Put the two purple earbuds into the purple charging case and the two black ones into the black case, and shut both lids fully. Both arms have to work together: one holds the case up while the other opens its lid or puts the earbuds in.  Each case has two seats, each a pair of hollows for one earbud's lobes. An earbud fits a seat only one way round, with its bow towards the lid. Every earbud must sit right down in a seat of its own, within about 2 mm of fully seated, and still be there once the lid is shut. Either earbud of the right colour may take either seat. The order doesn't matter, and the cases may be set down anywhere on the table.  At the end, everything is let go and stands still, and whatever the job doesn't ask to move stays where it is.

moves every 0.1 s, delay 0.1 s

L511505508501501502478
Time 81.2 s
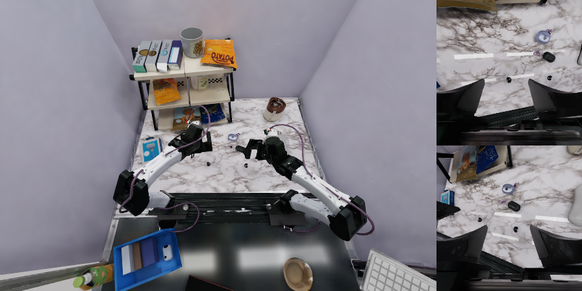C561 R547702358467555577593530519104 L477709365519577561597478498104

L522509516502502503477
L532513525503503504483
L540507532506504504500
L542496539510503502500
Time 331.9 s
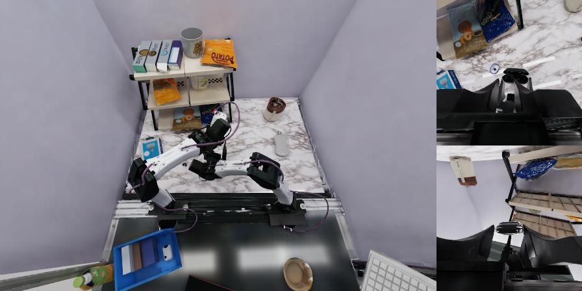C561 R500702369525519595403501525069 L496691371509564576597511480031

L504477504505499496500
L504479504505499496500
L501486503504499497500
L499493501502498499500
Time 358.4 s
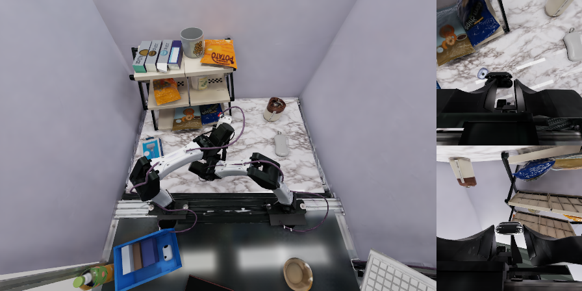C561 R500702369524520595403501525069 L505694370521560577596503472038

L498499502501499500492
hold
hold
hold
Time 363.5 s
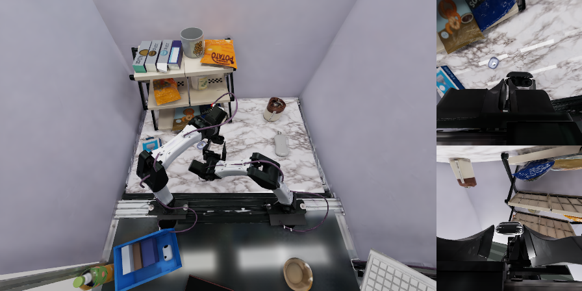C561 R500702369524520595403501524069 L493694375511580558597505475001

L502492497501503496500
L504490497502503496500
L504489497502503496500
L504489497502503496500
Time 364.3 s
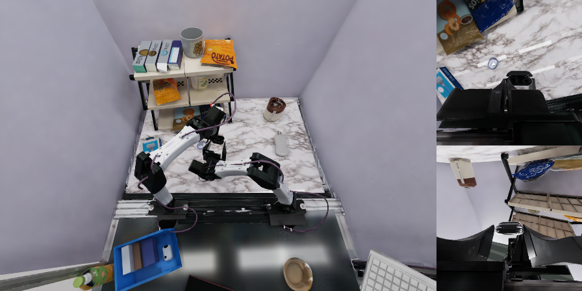C561 R500702369524520595403501524069 L493692374515579559596502473000

hold
L501502501
L500502501
L500501502
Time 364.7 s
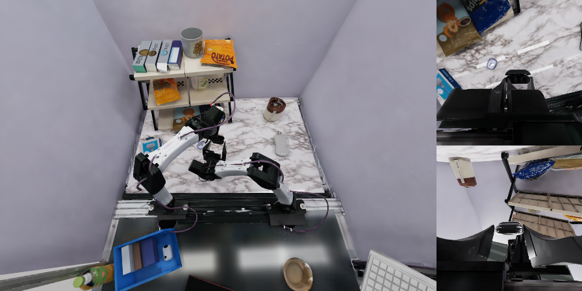C561 R500702369524520595403501525069 L494691374516579559596501472000

L500502501
L500501501
hold
hold
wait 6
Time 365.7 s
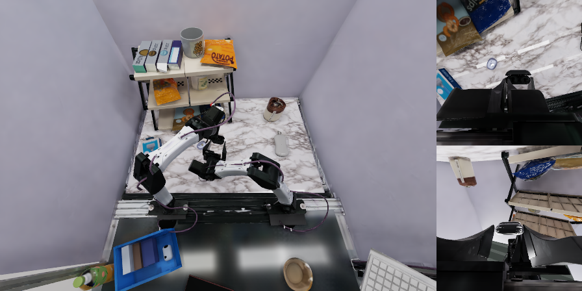C561 R500702369525520595403501525069 L494692374516579559596502472000

hold
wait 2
L498498499502499499500
L497498497504499498500
L497497495503499499500
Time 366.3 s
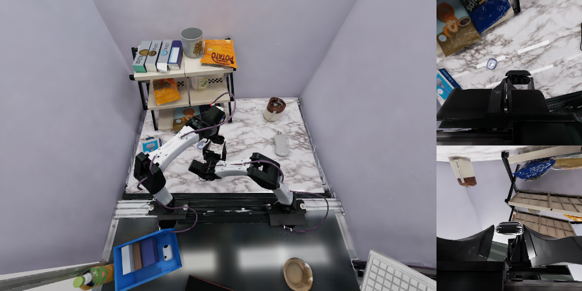C561 R500702369525520595403501525069 L494692374516579559596501472000

L496495494503499499500
L499489492503499499500
L501486491503499499500
L501487491503499499500
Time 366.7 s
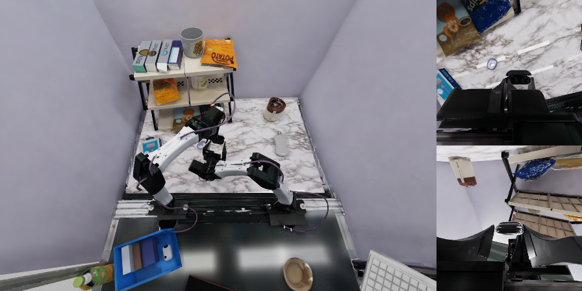C561 R500702369525520595403501525069 L494692374515579559596502473000

L501487492
L500487494503499498500
L499487496503499498500
L499487496503499498500
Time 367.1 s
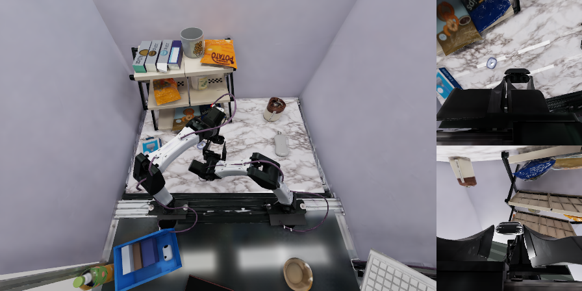C561 R500702369525520595403501525069 L494691372515579559596502472000

L499487496503499498500
L499488496503499498500
L500492497
L500498499
L500503500
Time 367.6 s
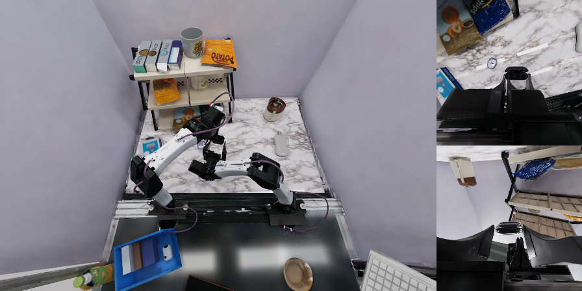C561 R500702369525520595403501525069 L494687371517577562596501473000

L500505501
L500505501
L500504501
L500504501
L500504501
L500504501
L500504501
L500504501
L500504501
L500504500
L500502500
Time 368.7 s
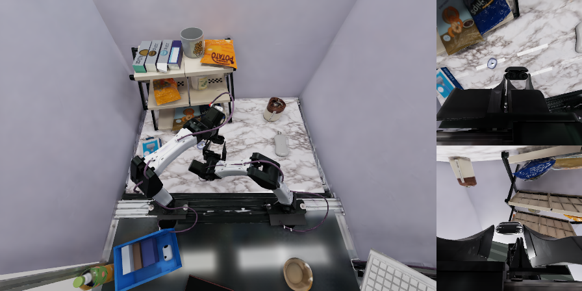C561 R500702369525520595403501525069 L494688371516577562596501473000

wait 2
L508499498499501501500
L514498496498501501500
L516496496
L516494494
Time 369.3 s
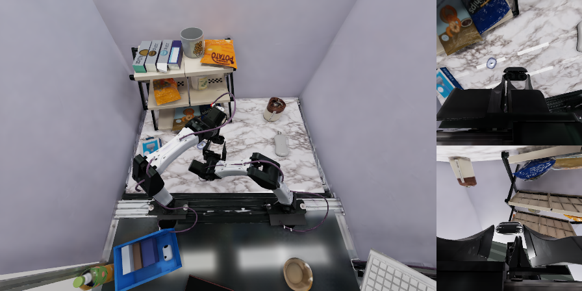C561 R500702369525520595403501525069 L497689371516578560596502472000

L512492494
L510492495
L509493496
L509495496
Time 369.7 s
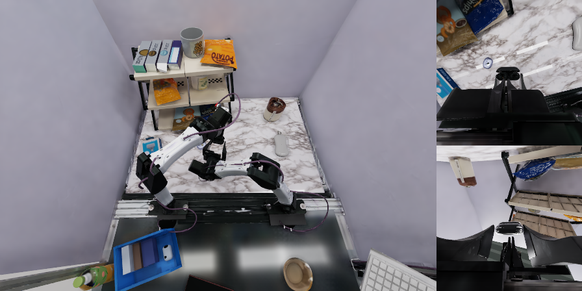C561 R500702369525520595403501525069 L501688370517578560596501471000

L509495496
L509495496
L507494497
L503495498
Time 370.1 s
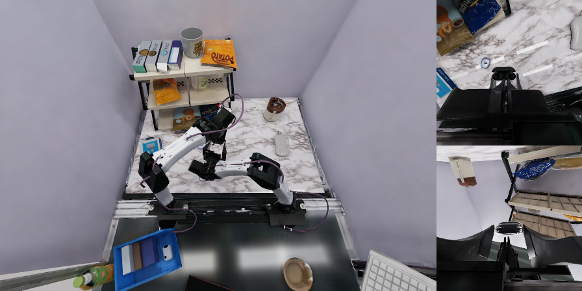C561 R500702369525520595403501525069 L503688369516579559596502471000

L501494499
L500494500
L500495500
L501495500
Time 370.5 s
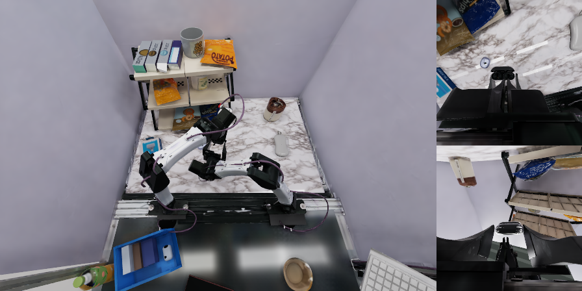C561 R500702369525520595403501525069 L503688369516579560596502472000

L501496499
L501497499
hold
hold
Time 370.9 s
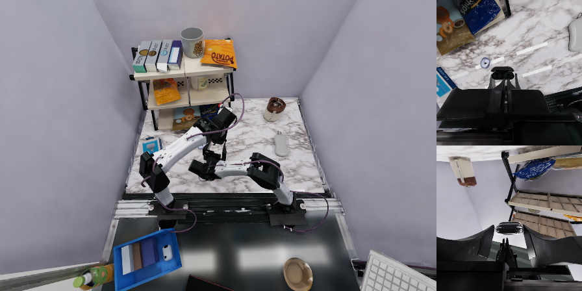C561 R500702369525520595403501525069 L504687369516578560596502473000

hold
hold
L499499509495500501500
L497498519490500502500
L496497527486501503500
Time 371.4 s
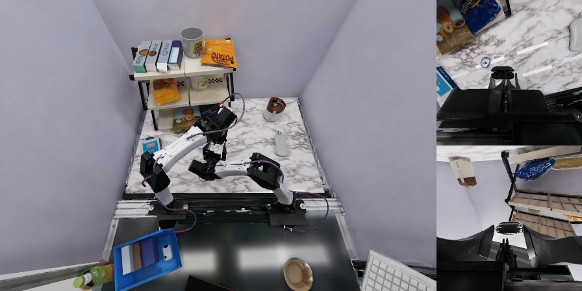C561 R500702369525520595403501525069 L505685371515579559596502473000

L492502527483501504500
L492517519485503504500
L496529510488505503500
L497533499491505502500
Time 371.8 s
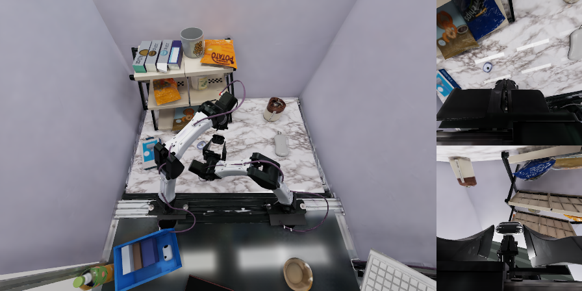C561 R500702369525520595403501525069 L504687382511585552597502476000

L498530496494505501500
L500526494496504499500
L501520494498504498500
L501509492500503497500
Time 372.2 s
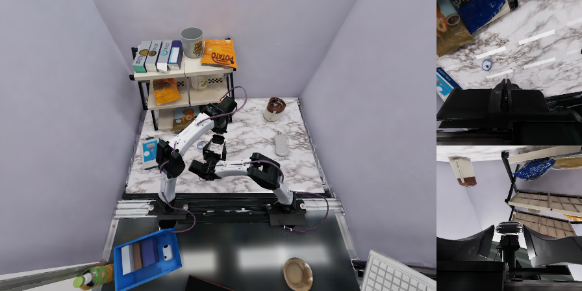C561 R500702369524520595403501525069 L503697381508588546597504475000

L499500489501503496500
L495495484500503496500
L494494481499503497500
L493494479498503498500
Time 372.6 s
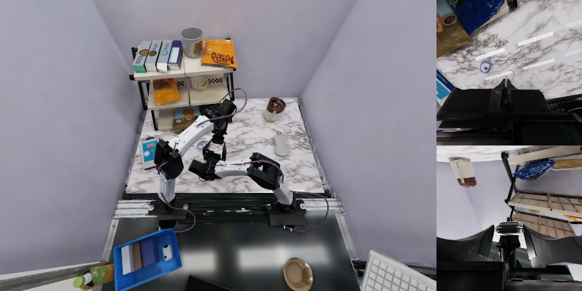C561 R500702369524520595403501525069 L503697381511586549597502475000

L494496479497503499500
L495495481497502500500
L495494483496502500500
L495489484497502499500
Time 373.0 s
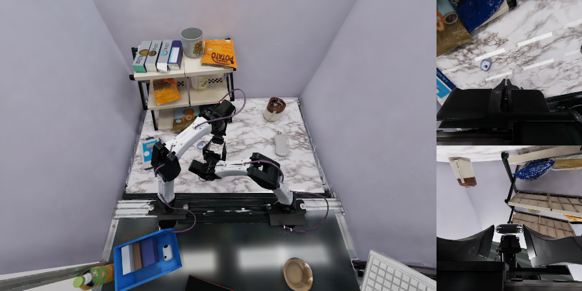C561 R500702369524520595403501525069 L502696378511587548596502474000

L495482487
L496474486
L496469482499501497500
L495470480504501496500
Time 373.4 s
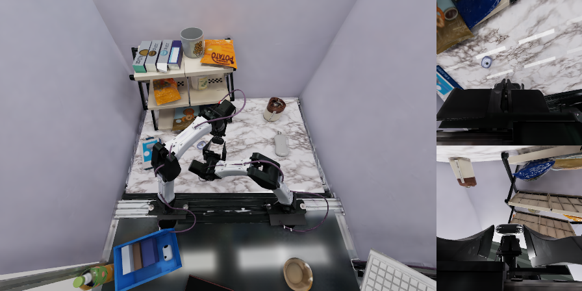C561 R500702369524520595403501525069 L501693376510588547596503474000

L494472477508501495500
L492475477513501494500
L492478480515500494500
L496484490513500494500
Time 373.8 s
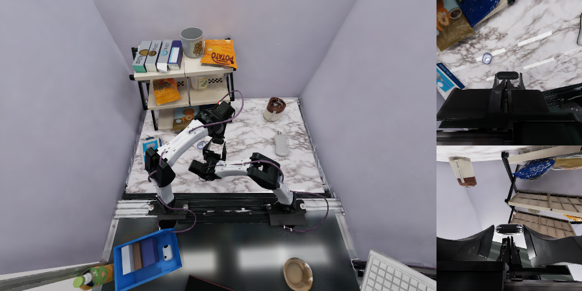C561 R500702369525520595403501525069 L500687368513584553596503472000

L499489499509499495500
L500495504505499497500
L500499504503499498500
L499501502
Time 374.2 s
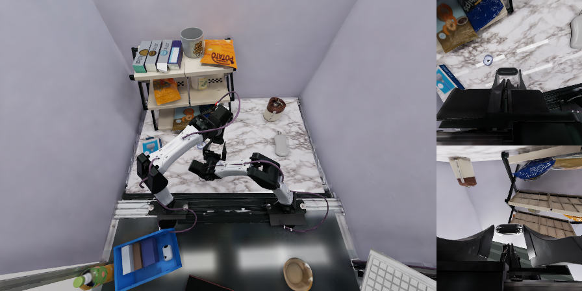C561 R500702369525520595403501525069 L500684368516580558596502472000

hold
hold
L498498500
L498495500
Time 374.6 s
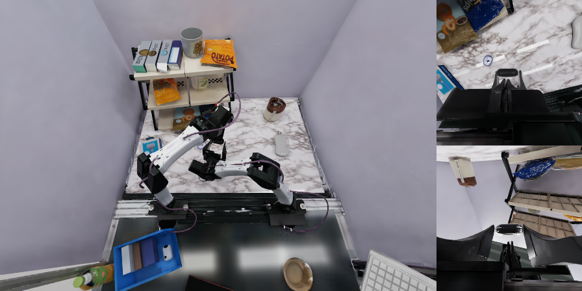C561 R500702369525520595403501525069 L500686368515580558596502472000

L498495499
L499497499
hold
L500503500
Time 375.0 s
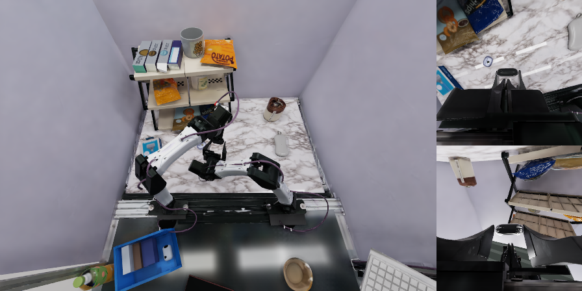C561 R500702369525520595403501525069 L500683368517578560596500472000

L500503500
L500503500
L500503500
L500503500
L500503500
L500503500
L500503500
L500503500
L500503500
L500503500
L500503500
L500502499
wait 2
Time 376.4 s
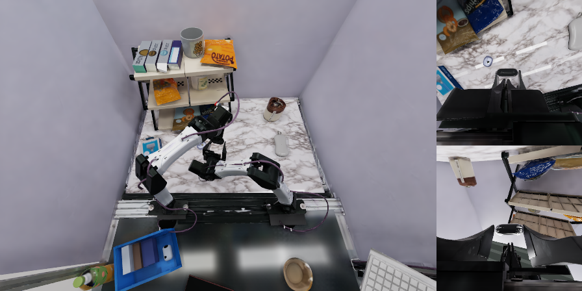C561 R500702369525520595403501525069 L500684368517579560596501472000

hold
R505505499495501502490
R511510497491501503490
R518517495485502506490
R523525493479502507490
R528528491474504510490
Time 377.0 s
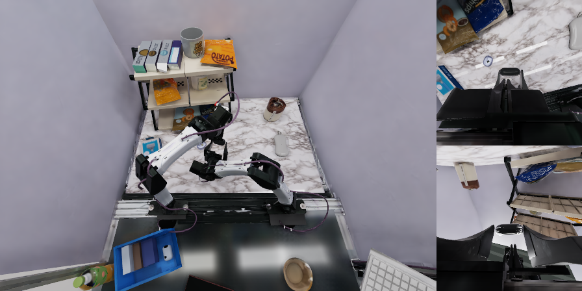C561 R502704368525525593403500526069 L500684368516579559596501472000

R532530489472504510490
R534535486469505510490
R535539483468505509490
R533541482467505510490
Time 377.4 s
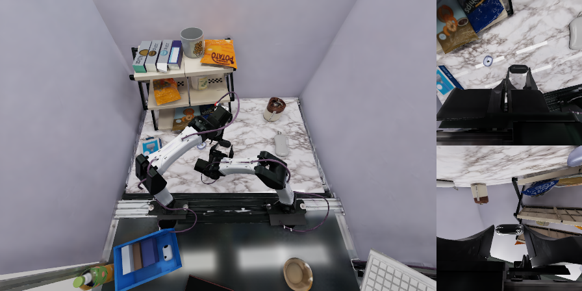C561 R511710366525549584405496531069 L500684368516579559596501472000

R533542480467505510490
R532541479466505510490
R530540478466505510490
R529540477466505510490
